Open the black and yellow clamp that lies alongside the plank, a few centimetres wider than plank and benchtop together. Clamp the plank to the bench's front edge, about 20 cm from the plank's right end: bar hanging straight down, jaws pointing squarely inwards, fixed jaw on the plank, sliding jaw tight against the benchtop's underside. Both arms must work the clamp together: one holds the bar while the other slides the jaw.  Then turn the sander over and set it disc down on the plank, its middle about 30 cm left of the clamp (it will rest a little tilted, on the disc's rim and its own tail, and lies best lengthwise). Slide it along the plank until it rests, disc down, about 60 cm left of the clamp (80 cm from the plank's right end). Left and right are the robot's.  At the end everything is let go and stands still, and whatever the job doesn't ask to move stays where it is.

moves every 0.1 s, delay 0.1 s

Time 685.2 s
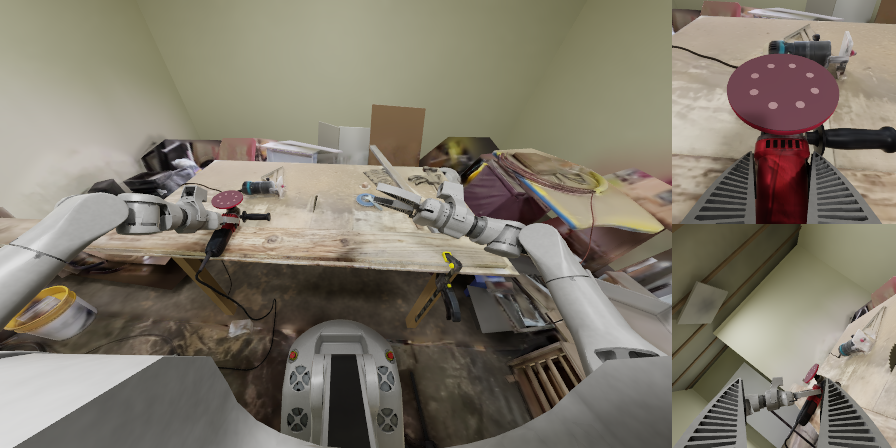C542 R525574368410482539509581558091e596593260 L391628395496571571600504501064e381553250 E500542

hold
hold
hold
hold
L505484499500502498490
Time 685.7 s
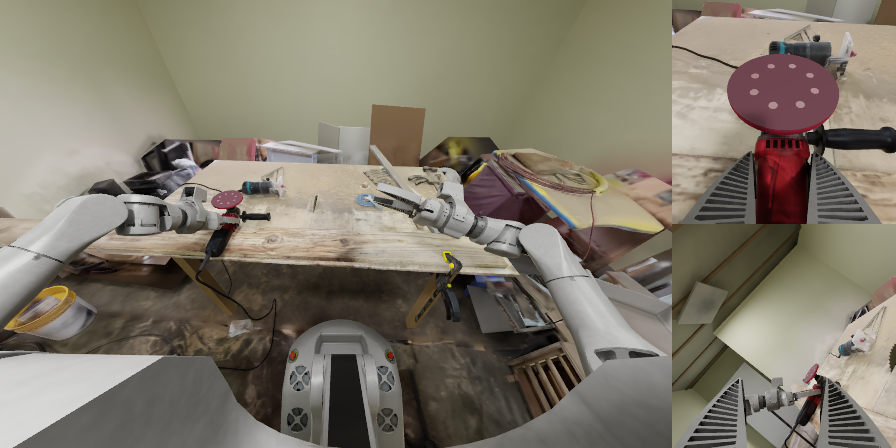C542 R525574368410482539509581558091e596593260 L391628394496570571600504501064e380552249 E500542

L509469496501503495490
L521454498504505491490
L529450499505507487490
L540461497504509484490
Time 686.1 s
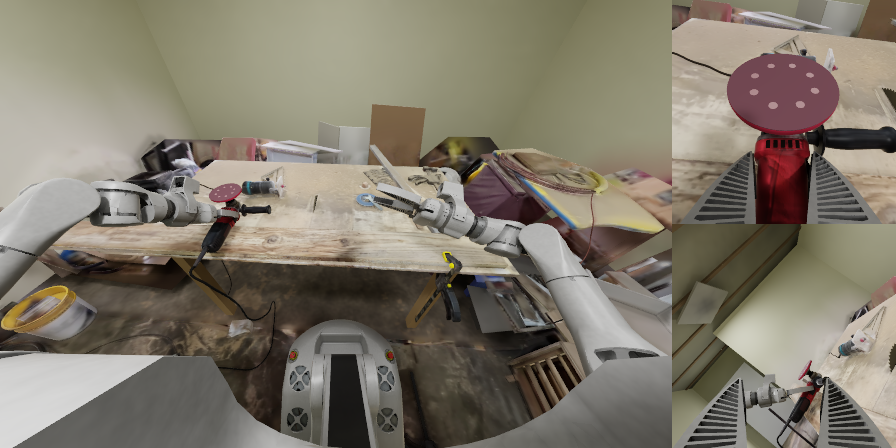C542 R525574368410482539509581558091e596593260 L400615392511569572599490494064e380551247 E500542

L541468498505508483490
L542473499505508482490
L544473500505508481490
L544471501506508481490
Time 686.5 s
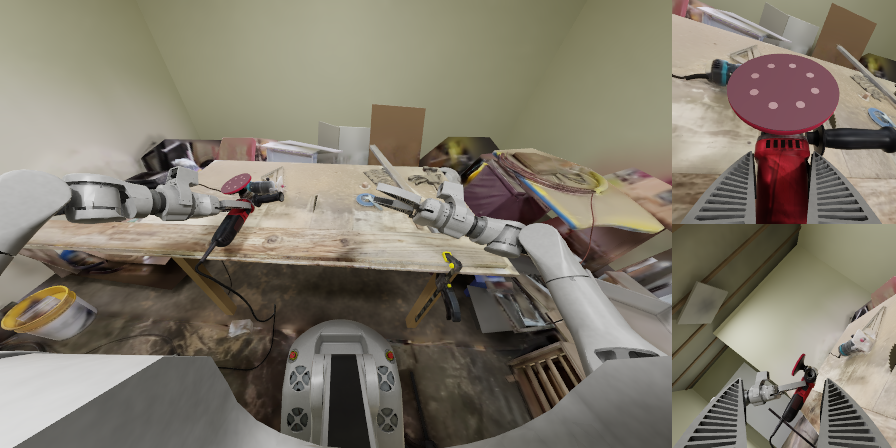C542 R525574368410482539509581558091e596593260 L419606389536560571593467481064e380552245 E500542

L544467503507508480490
L545467502506508480490e502507503
L544468502506508480490e503508505
L545467502507508480490
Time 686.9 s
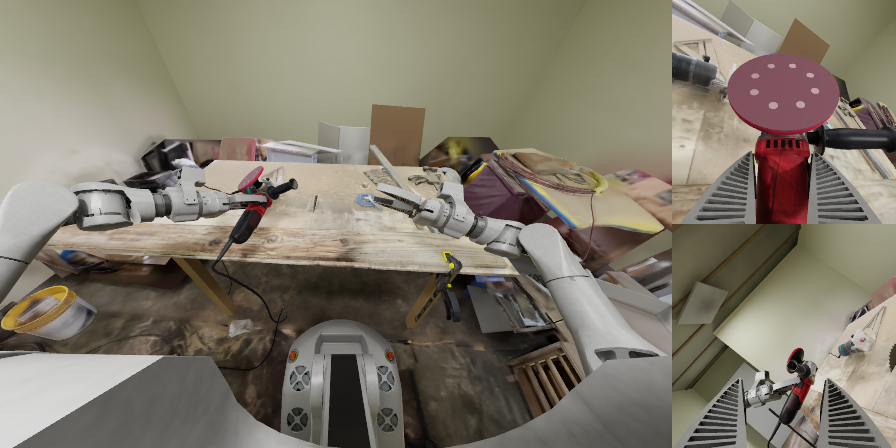C542 R525574368410482539509581558091e596593260 L438597388558544568578446469064e381556246 E500542

L546466502507508480490
L548464501507508480490
L549463501507508480490
L551464500507509479490
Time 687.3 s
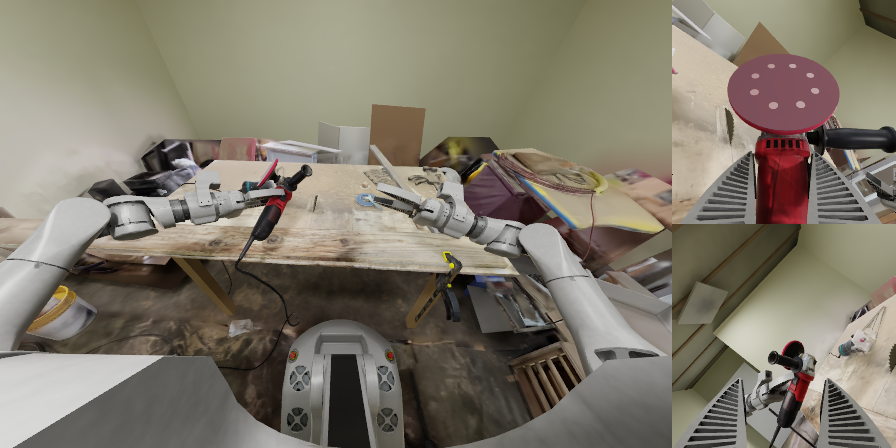C542 R525574368410482539509581558091e596593260 L458589387575524562558430457064e385563250 E500542

L551464500507509479490
L551465501507508479490
L552467501507508479490
L553467499507508479490
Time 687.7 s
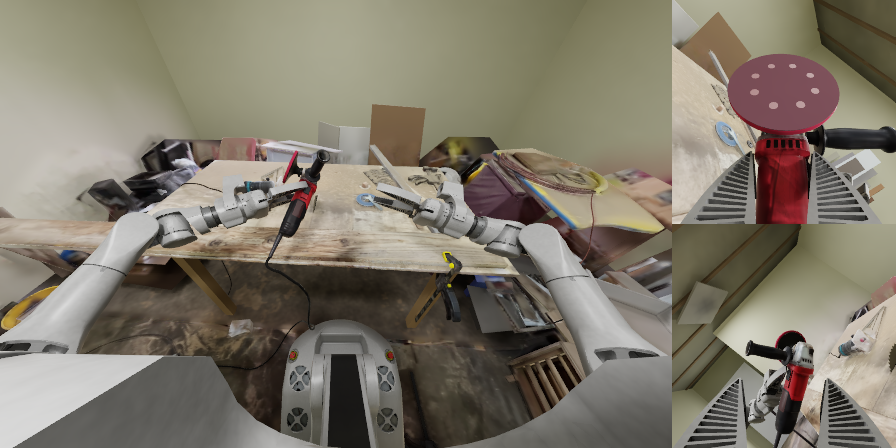C542 R525574368410482539509581558091e596593260 L481581385585499552530420448064e392572257 E500542

L552465499507507480490e532530523
L552465499507508479490e536528525
L554466498507509478490
L541469500506506483490
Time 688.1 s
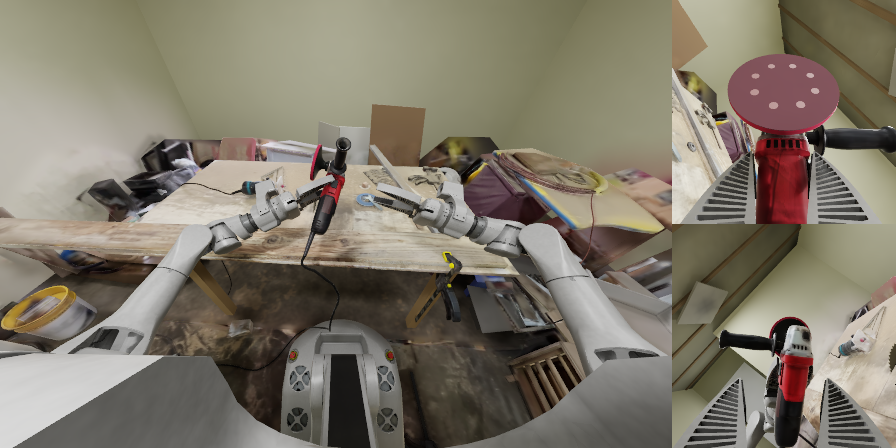C542 R525574368410482539509581558091e596593260 L504574382587473540502419441064e403582266 E500542

L528472501505504487490
L513479501504502492490
L503485501502500496490
L497487501502499497490
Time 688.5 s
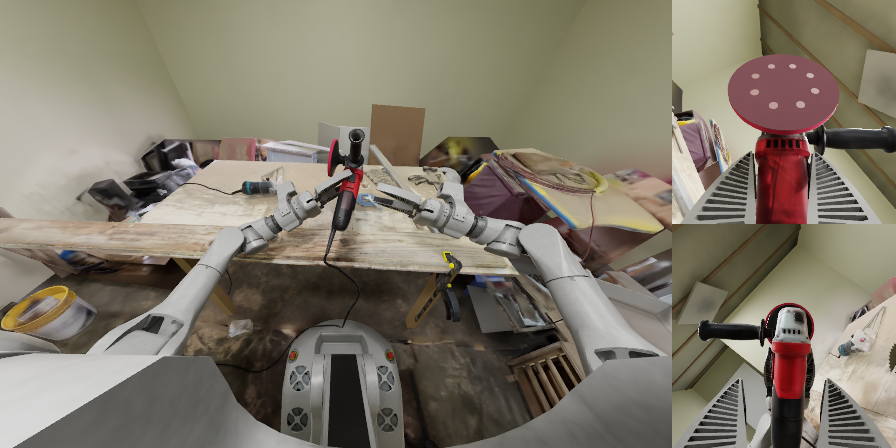C542 R525574368410482539509581558091e596593260 L512569383586464537493421439064e410586272 E500542

L497488499502500497490
L497487499502500497490
L498488499
L498489499
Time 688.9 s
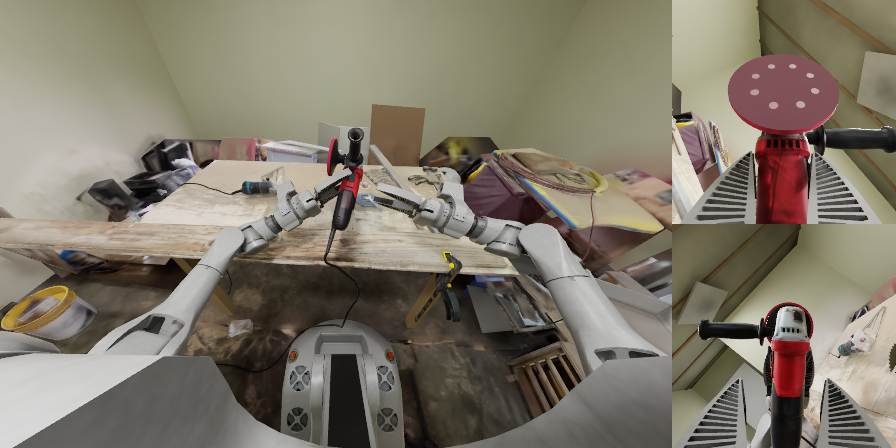C542 R525574368410482539509581558091e596593260 L512569383585463537492421439064e411586272 E500542

L498491499
L499495499
L500497500
L500498500
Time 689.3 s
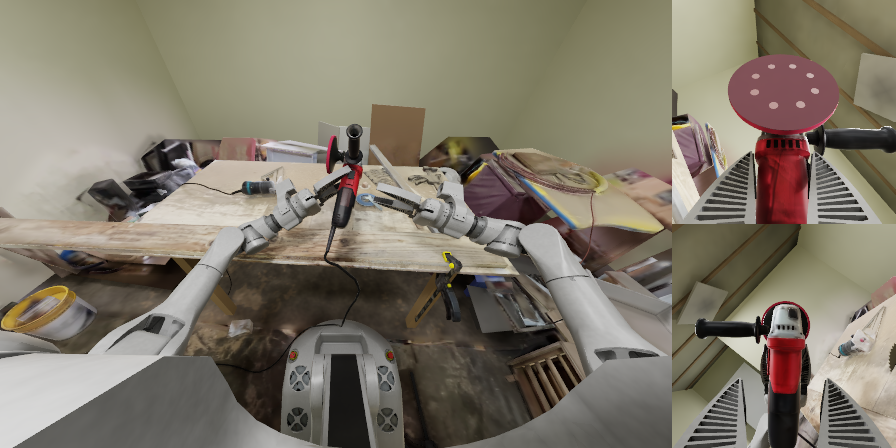C542 R525574368410482539509581558091e595593260 L511567383585461536491422438064e411586272 E500542

hold
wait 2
R493498503
R485497506
R477496510501500500500
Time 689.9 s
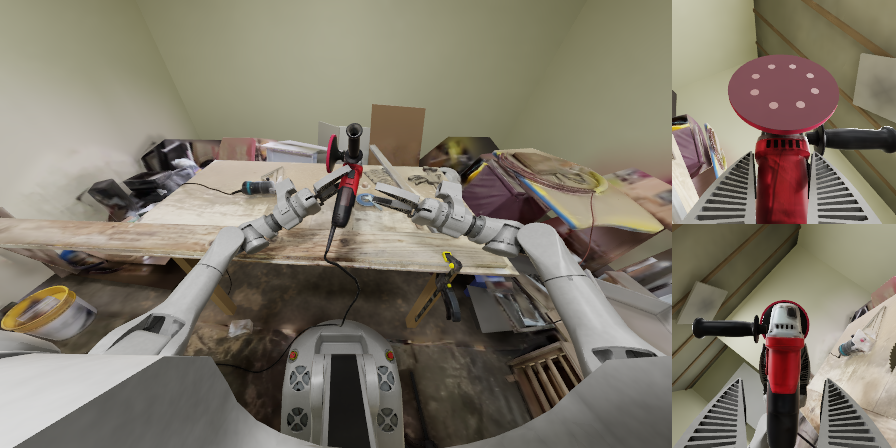C542 R523574369410483539510581558091e594593261 L511566383585461536491422438064e411586272 E500542

R473494512
R471493513
R471492513
R477492511501500500493
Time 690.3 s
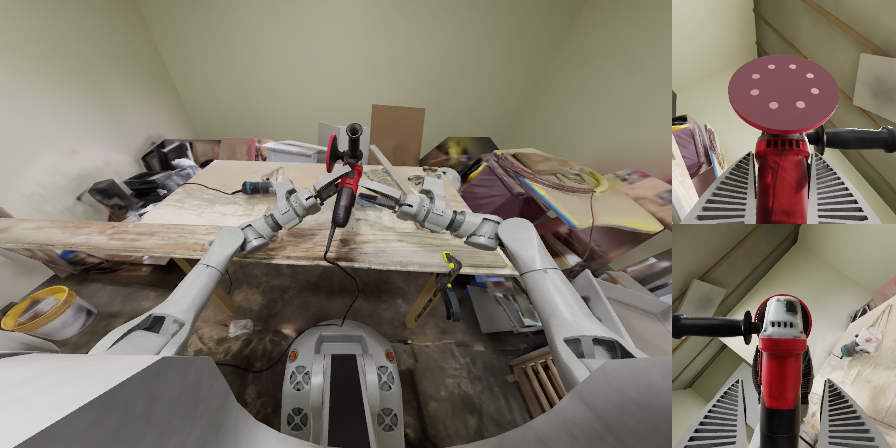C542 R511573373409483539510580559091e588595265 L511566383585461536491422438064e411586272 E500542

R484493508501500500493
R491496505501500500495
R494498503
R498499503
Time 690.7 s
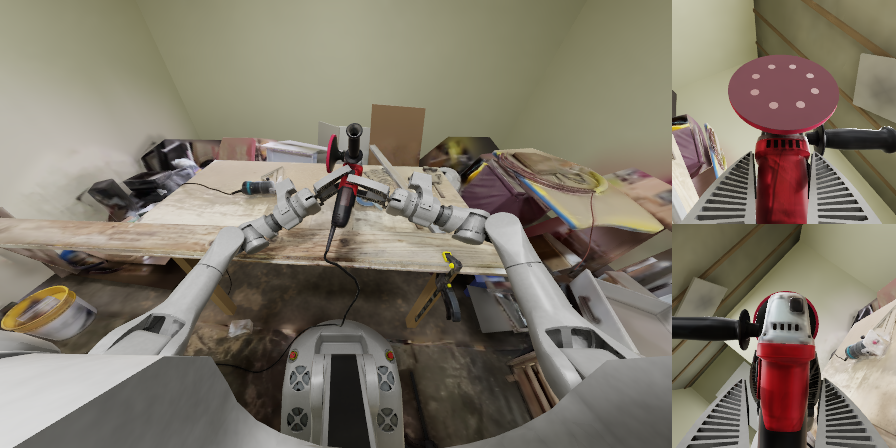C542 R506571375409482538509580560084e585595268 L511566383585461536491422438064e411586272 E500542

R500500503
R501501502500501500460
R500502502500501500460
R500501501500500500460
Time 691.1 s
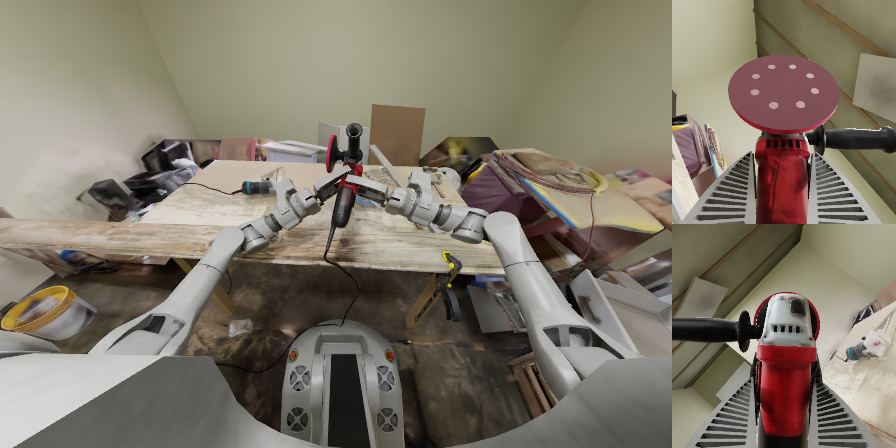C542 R506571376409482538509580560058e585595269 L511566383585461536490422438064e411586272 E500542

R500501500500500500460
R501501500500500500460
R501500500500500500460
hold
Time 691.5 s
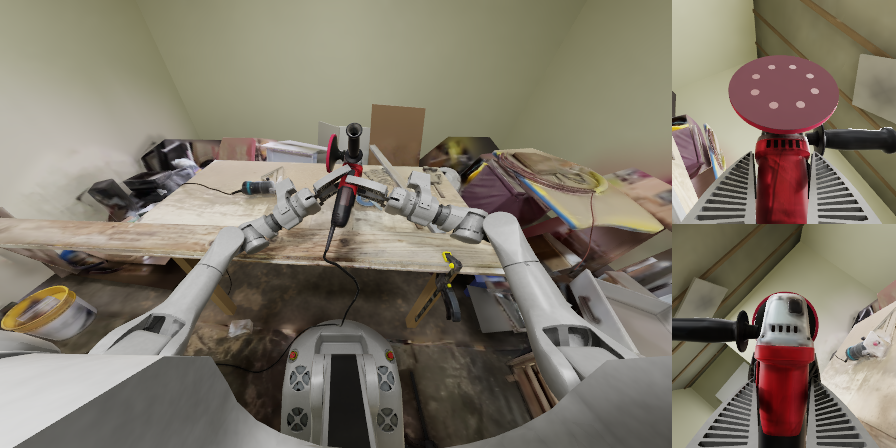C542 R506571376409482538509580560058e585595269 L511566383585461536490422438064e411586272 E500542

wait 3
L500500499500500501514
L500500499500500501505
hold
hold
